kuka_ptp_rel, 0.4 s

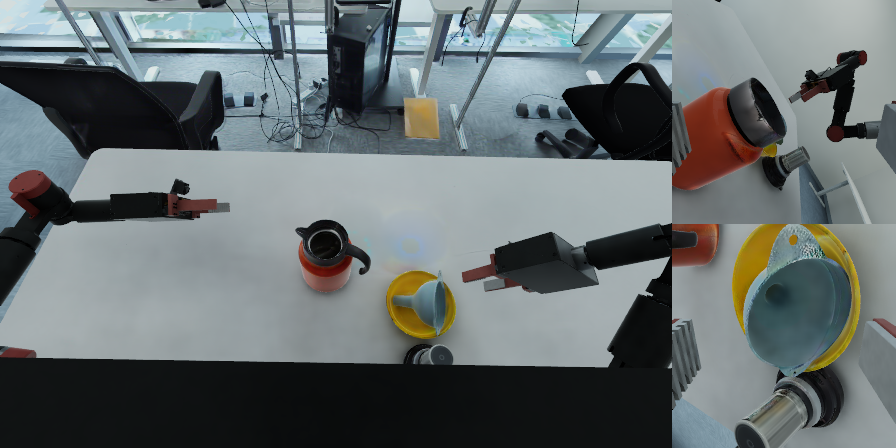R joints 110 -82 -67 -108 47 130 10, 331 -270 170, 8 59 -81, -3 -81 -59, 61. L joints -101 -67 99 -77 -115 83 34, 459 235 213, 7 -100 0, -50 -4 87, 70. Torso joints 619. Base. Head 0 60. Camera 109 3 734, 52 0 -86, 1 -100 1

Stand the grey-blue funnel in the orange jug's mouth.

R: PTP_REL {A1 -17.53, A2 -1.18, A3 2.16, A4 -5.00, A5 7.95, A6 -17.19, A7 -22.70}
R: GRIP(30.5)
SET_base({forward 0.1, left 0.0, turn_left 0.10})
